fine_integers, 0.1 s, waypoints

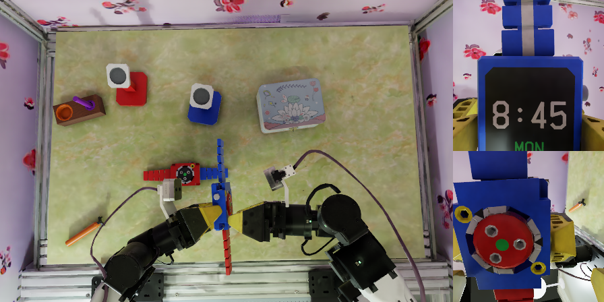R 230 1 303, 4 98 -19, -4 -18 -98, 93. L 249 33 312, 45 -87 18, 0 20 98, 66. Camera 307 20 862, 9 0 -100, -2 -100 0
22998,89,30294,-17568,655,-64,9300,24913,3260,31236,13442,3946,3187,6600

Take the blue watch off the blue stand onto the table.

22238,2603,31934,-17435,-149,289,9300,24177,2332,30582,13885,3572,2642,5256
